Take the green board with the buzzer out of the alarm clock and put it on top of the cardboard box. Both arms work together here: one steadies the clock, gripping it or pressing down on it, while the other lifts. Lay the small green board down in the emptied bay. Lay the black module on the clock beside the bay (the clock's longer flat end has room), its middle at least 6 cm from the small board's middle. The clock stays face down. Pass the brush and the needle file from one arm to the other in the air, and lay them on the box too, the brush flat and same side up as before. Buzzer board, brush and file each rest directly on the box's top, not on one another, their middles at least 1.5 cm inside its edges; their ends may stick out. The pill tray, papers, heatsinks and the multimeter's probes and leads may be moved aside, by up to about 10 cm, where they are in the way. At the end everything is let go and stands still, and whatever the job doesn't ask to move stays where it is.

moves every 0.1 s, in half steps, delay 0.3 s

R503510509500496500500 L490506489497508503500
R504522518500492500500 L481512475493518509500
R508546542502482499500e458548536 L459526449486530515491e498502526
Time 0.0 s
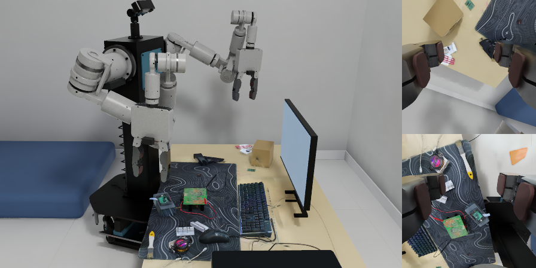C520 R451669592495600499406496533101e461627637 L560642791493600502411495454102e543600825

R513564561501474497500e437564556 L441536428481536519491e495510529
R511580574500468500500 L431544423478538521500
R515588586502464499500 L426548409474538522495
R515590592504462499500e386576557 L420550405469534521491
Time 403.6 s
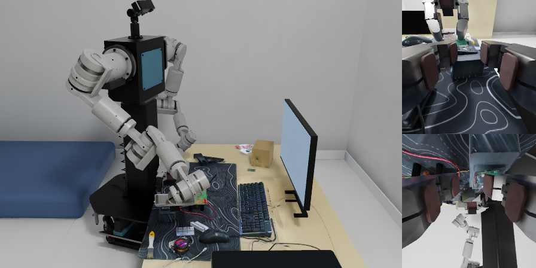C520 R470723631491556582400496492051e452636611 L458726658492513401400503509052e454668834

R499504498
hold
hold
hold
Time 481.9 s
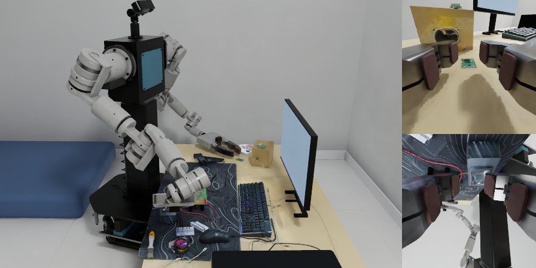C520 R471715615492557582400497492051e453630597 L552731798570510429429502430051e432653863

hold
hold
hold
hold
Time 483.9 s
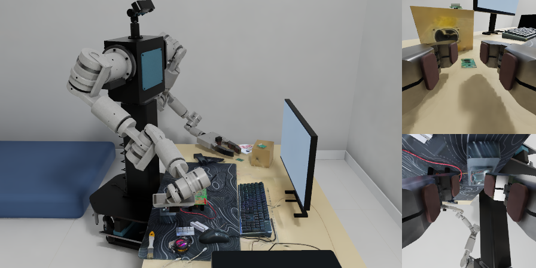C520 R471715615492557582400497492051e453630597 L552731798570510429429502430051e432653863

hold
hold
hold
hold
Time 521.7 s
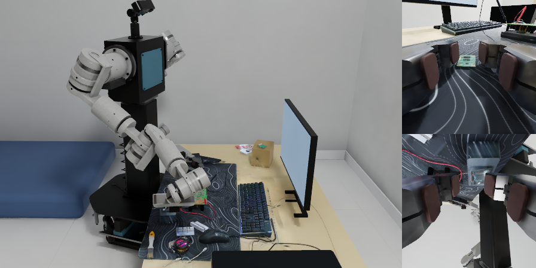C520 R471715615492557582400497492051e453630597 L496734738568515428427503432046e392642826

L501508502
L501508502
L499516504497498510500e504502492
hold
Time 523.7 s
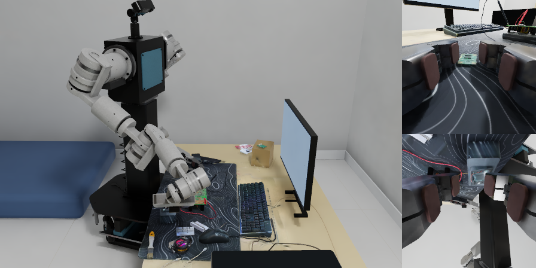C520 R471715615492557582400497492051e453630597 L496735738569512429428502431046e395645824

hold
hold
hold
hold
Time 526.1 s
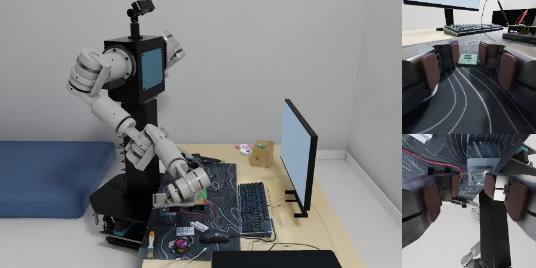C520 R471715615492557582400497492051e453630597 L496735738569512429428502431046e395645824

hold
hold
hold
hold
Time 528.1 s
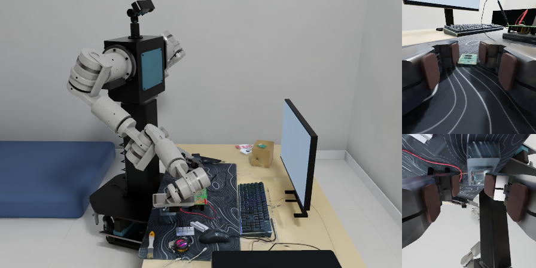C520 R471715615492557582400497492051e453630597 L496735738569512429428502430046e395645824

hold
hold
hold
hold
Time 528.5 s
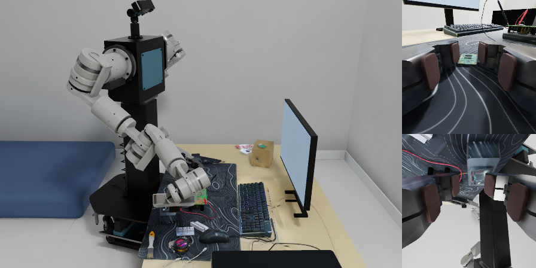C520 R471715615492557582400497492051e453630597 L496735738569512429428502430046e395645824

hold
hold
hold
hold
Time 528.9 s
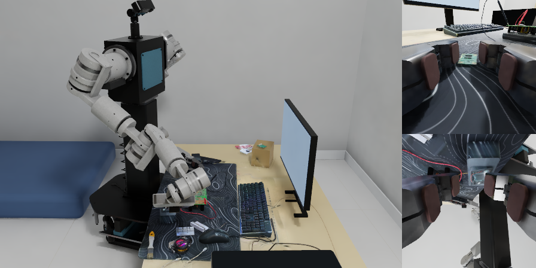C520 R471715615492557582400497492051e453630597 L496735738569512429428502430046e395645824

hold
hold
hold
hold
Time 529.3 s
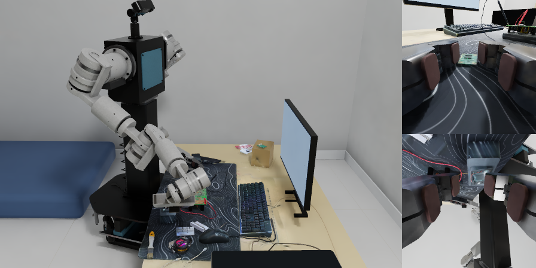C520 R471715615492557582400497492051e453630597 L496735738569512429428502430046e395645824

L500498500500500500506
L498494501
L497492503500500500505
L499492503
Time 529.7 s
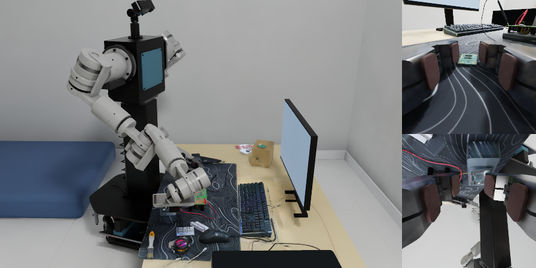C520 R471715615492557582400497492051e453630597 L496735738569512429428502430048e395645824

L498494501
hold
L500502500
L502506499
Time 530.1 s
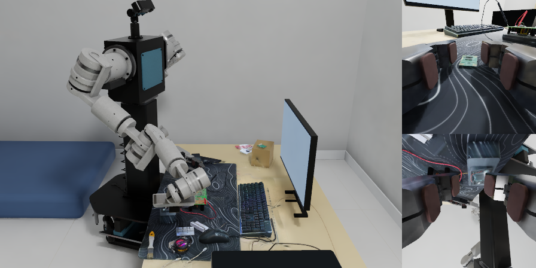C520 R471715615492557582400497492051e453630597 L496734739569512429428503430054e394644824

L500508500
L500508500
L500508500
L502506499
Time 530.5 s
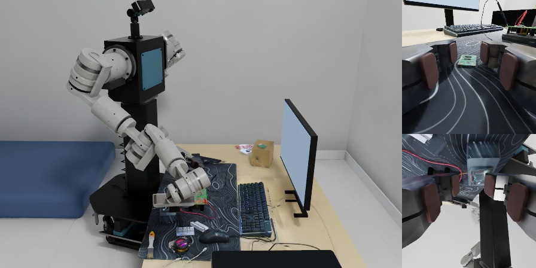C520 R471715615492557582400497492051e453630597 L495734739569512429428502430054e394644824

hold
Le500500489
Le499498490
hold
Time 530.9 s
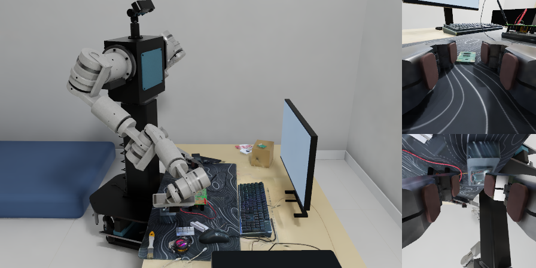C520 R471715615492557582400497492051e453630597 L495736738569512429428502431054e395645824

hold
hold
hold
hold
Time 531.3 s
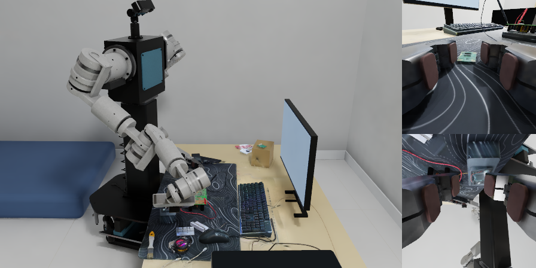C520 R471715615492557582400497492051e453630597 L495736739569512429428502431054e395645823

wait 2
L500500500500500500494
L500500500500500500494
L502500499500500500496
L502500499500500500495
hold
L499500498
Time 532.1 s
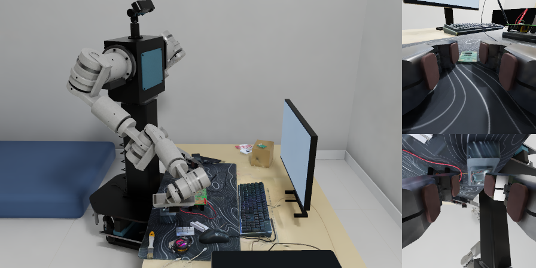C520 R471715615492557582400497492051e453630597 L495736739569512429428502431045e395645823

L499502498500500500495
L502500499500500500492
L502500499500500500506
hold
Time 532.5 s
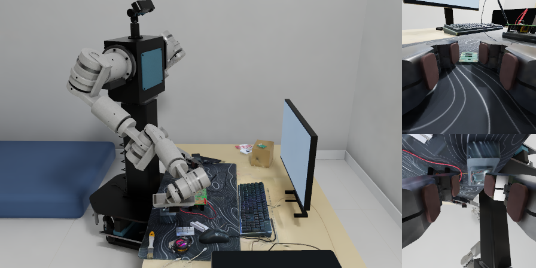C520 R471715615492557582400497492051e453630597 L496736739569512429428502431041e395645822

hold
hold
hold
hold
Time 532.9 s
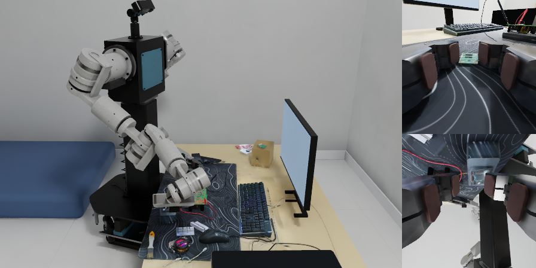C520 R471715615492557582400497492051e453630597 L496736738569512429428502431036e395646822

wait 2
L500498500
L500496500
L500494500
L500494500
L500496500503490503500
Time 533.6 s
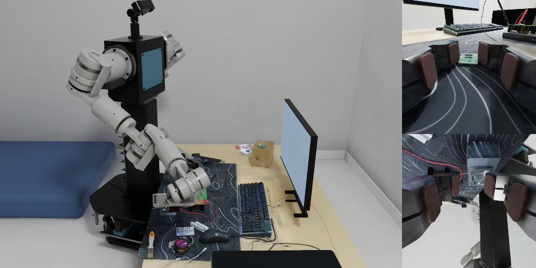C520 R471715615492557582400497492051e453630597 L496735739569512429428503431036e395645822

L499498498504480505500
L496500499501484504500
L497502499501490502500
L500504500
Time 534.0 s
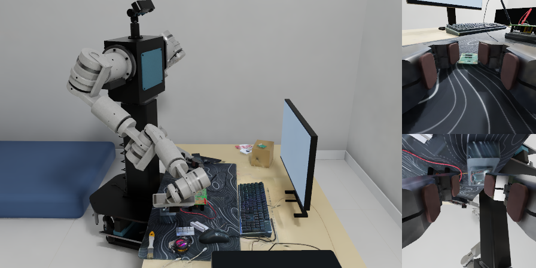C520 R471715615492557582400497492051e453630597 L496735738572513432431502427036e393643820

L500506500
L500504500500500500508
L500500500500500500508
L500498500500500500507
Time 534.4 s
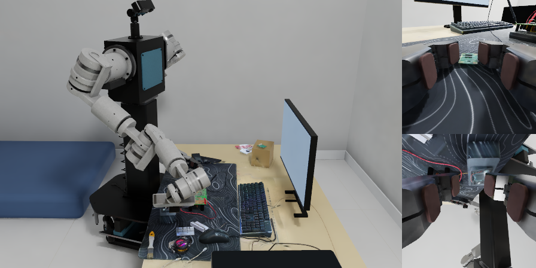C520 R471715615492557582400497492051e453630597 L496735738576515437436502423036e390641814

L500498500500500500507
L498500501499506498500
L498498501497510497500
L499500503496512495500
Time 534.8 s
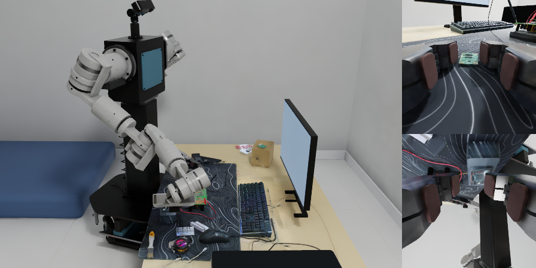C520 R471715615492557582400497492051e453630597 L496736738576515437436502423048e391641814

L499500503495516493500
L501502502496510495500
L503504501
hold
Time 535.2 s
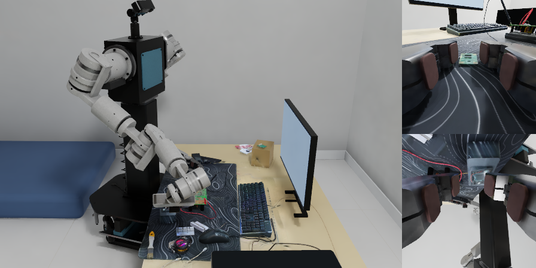C520 R471715615492557582400497492051e453630597 L495735738572511431431502428048e394644819

hold
hold
hold
hold
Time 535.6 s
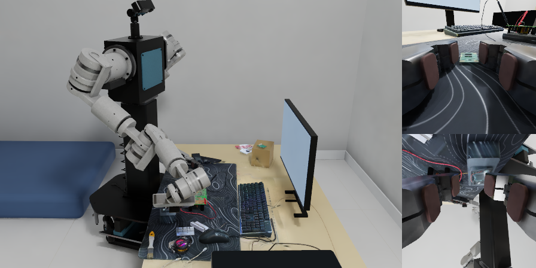C520 R471715615492557582400497492051e453630597 L495736739570510429429502430048e397647822

hold
hold
hold
hold
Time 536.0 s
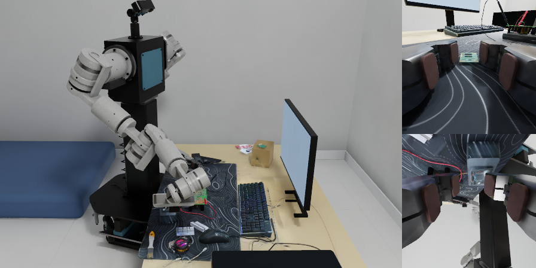C520 R471715615492557582400497492051e453630597 L495736739570510429429502430048e397647822

hold
hold
hold
hold
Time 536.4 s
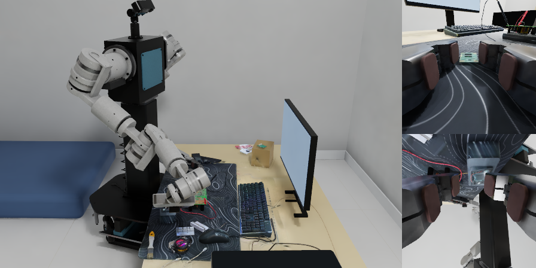C520 R471715615492557582400497492051e453630597 L495736739570510429429502430048e397647822

hold
hold
hold
hold
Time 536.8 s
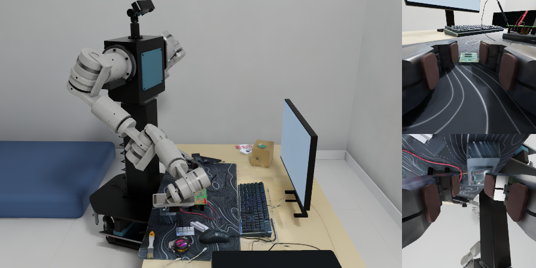C520 R471715615492557582400497492051e453630597 L495736739570510429429502430048e397647822

hold
hold
hold
hold
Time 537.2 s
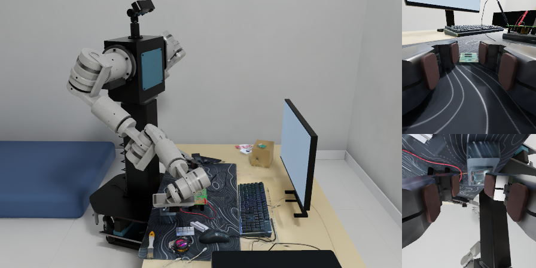C520 R471715615492557582400497492051e453630597 L495736739570510429429502430048e397647822

hold
hold
hold
hold
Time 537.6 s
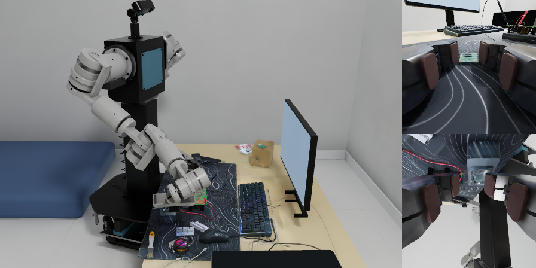C520 R471715615492557582400497492051e453630597 L495736739570510429429502430048e397647822

hold
hold
hold
hold
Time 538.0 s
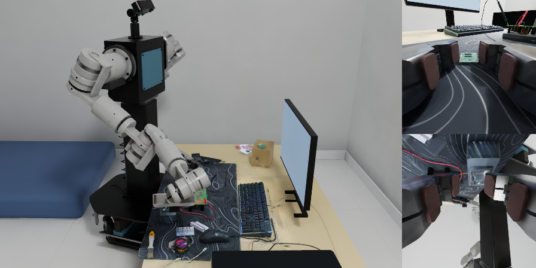C520 R471715615492557582400497492051e453630597 L495736739570510429429502430048e397647822

hold
hold
hold
hold
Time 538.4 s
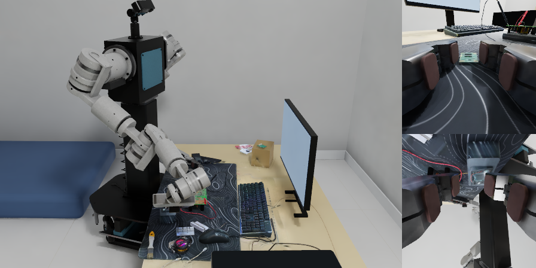C520 R471715615492557582400497492051e453630597 L495736739570510429429502430048e397647822

hold
hold
hold
hold
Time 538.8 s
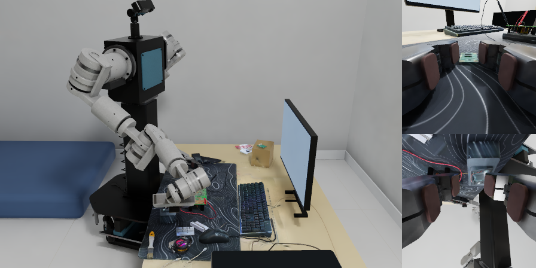C520 R471715615492557582400497492051e453630597 L495736739570510429429502430048e397647822

hold
hold
hold
hold
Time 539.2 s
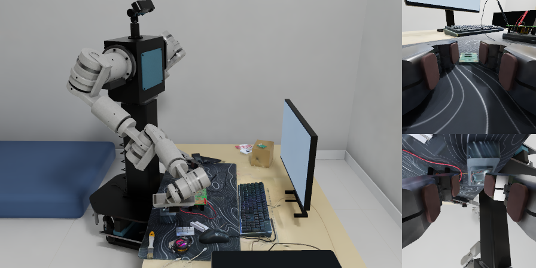C520 R471715615492557582400497492051e453630597 L495736739570510429429502430048e397647822

hold
hold
hold
hold
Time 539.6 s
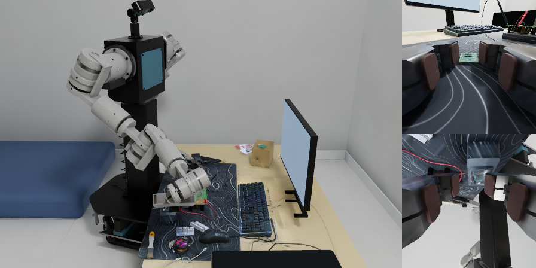C520 R471715615492557582400497492051e453630597 L495736739570510429429502430048e397647822

hold
hold
hold
hold
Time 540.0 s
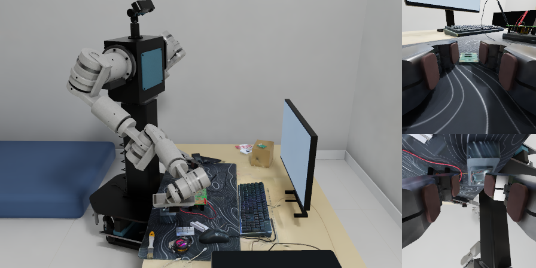C520 R471715615492557582400497492051e453630597 L495736739570510429429502430048e397647822

hold
hold
hold
hold
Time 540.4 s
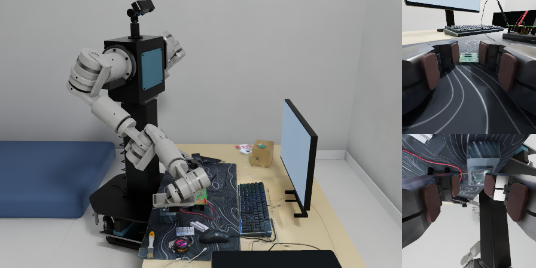C520 R471715615492557582400497492051e453630597 L495736739570510429429502430048e397647822

hold
hold
hold
hold
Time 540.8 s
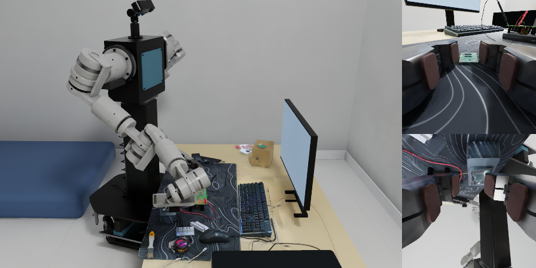C520 R471715615492557582400497492051e453630597 L495736739570510429429502430048e397647822

hold
hold
L500502500
L502500499500502500495
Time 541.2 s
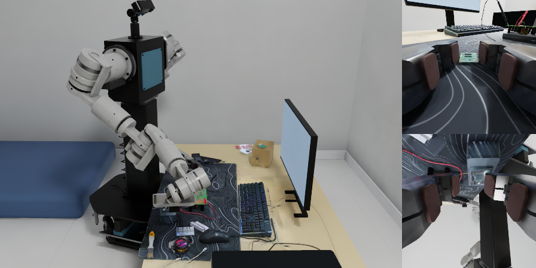C520 R471715615492557582400497492051e453630597 L495736739570510429429502430048e397647822

L501500497
Le501500485
Le500500483
hold
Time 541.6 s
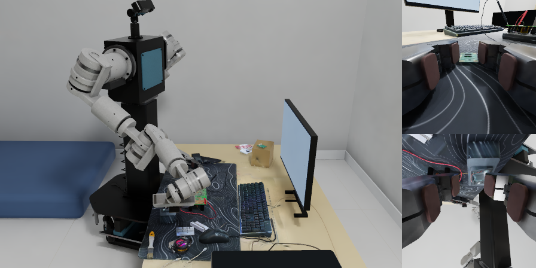C520 R471715615492557582400497492051e453630597 L496736739570509429429503430044e397647822

L500502500500500500494
L500502500
hold
L501500497
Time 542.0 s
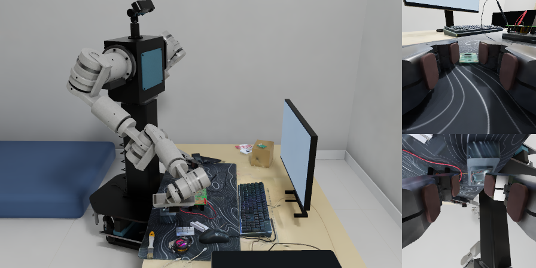C520 R471715615492557582400497492051e453630597 L495736738570509429428503430041e397647820

hold
hold
hold
hold
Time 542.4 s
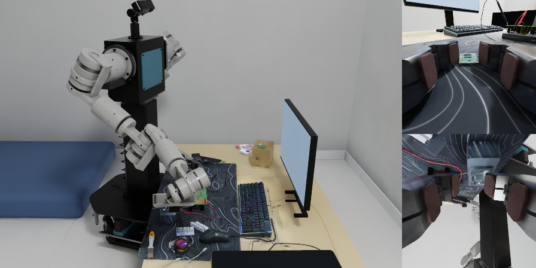C520 R471715615492557582400497492051e453630597 L495736738570509429428503430039e397647820

L500498500
L500496500
L500494500
L500494500
L500494500
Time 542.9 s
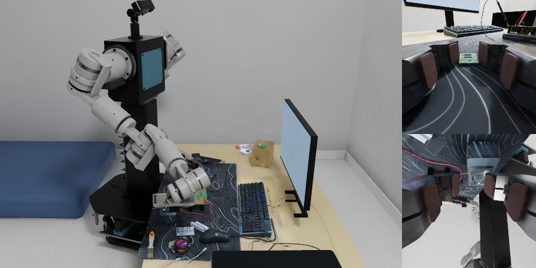C520 R471715615492557582400497492051e453630597 L496736738570509429429503430039e397647820

L500494500
L498490501
L498488501501504502500
L497488499
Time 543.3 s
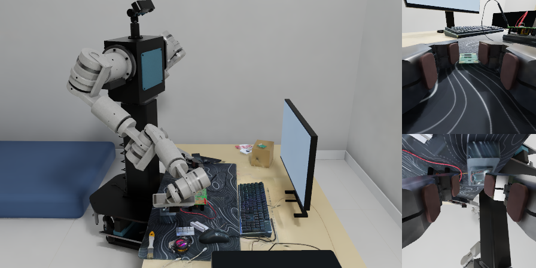C520 R471715615492557582400497492051e453630597 L496735738570509429429503430039e396646820

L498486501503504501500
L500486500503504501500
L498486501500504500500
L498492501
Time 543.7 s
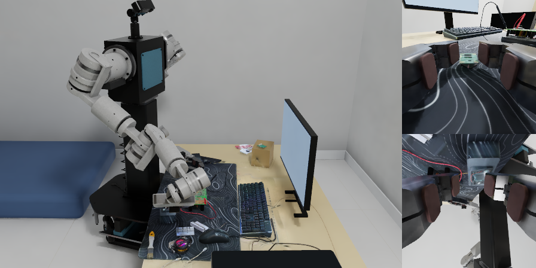C520 R471715615492557582400497492051e453630597 L496732738568510428427502431038e394645821

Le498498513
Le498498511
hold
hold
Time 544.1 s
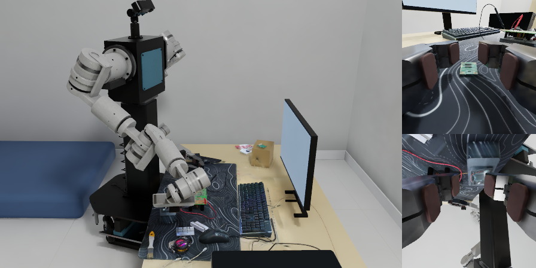C520 R471715615492557582400497492051e453630597 L496730738567511426426502433038e392643823

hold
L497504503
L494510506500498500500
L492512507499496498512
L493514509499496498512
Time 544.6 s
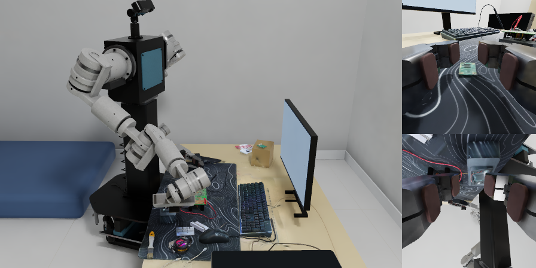C520 R471715615492557582400497492051e453630597 L496730738567511426426502433038e393643824

L496512506498496501505
L499510503
L500508500
L500508500
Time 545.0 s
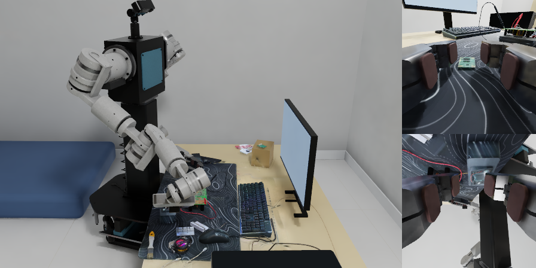C520 R471715615492557582400497492051e453630597 L494733740568510428427502432051e394644823

L501508502
L501508502
L500506500
L502506499
